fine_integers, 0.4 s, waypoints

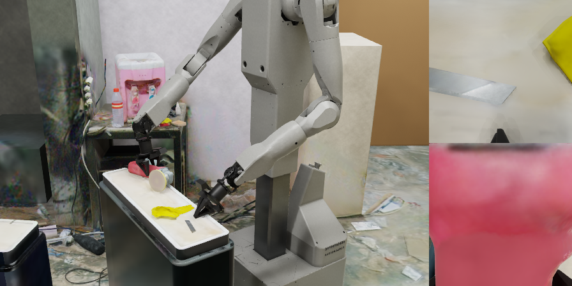R 524 -222 718, -7 27 -96, 93 36 4, 60. L 537 197 694, 83 1 -56, 1 -100 0, 0. Base. Camera 1327 1557 1559, -51 -79 -34, -84 54 0
52412,-22180,71760,-16379,-24151,-2806,5958,53708,19653,69382,-27699,-216,-14703,0,0,0,0

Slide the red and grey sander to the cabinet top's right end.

54859,-26068,71783,-16508,-24240,-2832,5330,52726,19479,68308,-27894,-191,-14345,0,0,0,-3
